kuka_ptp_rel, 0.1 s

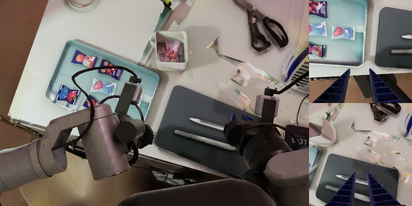R joints -39 -75 89 -145 9 74 32, 272 -224 91, 64 2 -77, -23 -95 -22, 27. L joints -47 36 -60 -119 41 87 32, 282 30 74, 20 -19 -96, -41 -91 10, 43. Camera 163 -2 1009, 18 -3 -98, -16 -99 0

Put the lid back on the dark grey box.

R: PTP_REL {A1 4.38, A2 -2.09, A3 2.06, A4 0.84, A5 7.30, A6 -2.47, A7 3.92}
R: GRIP(26.0)
L: PTP_REL {A1 -2.99, A2 -5.21, A3 0.64, A4 9.03, A5 3.21, A6 -0.27, A7 4.38}
L: GRIP(41.8)
